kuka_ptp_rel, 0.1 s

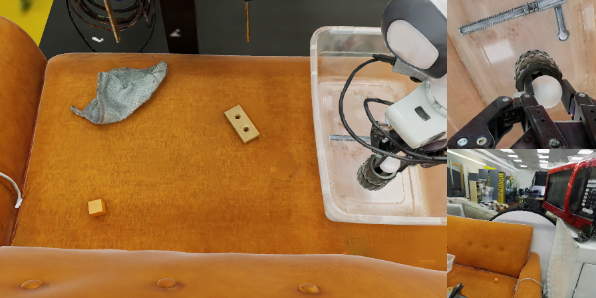R joints 42 80 -3 -75 5 156 56, 496 412 91, 0 -1 -100, 35 94 0, 35. Camera 769 104 675, -45 0 -89, 0 100 0

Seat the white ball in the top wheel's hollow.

PTP_REL {A1 -0.03, A2 0.70, A3 0.01, A4 0.73, A5 -0.01, A6 -0.07, A7 0.01}
GRIP(10.5)
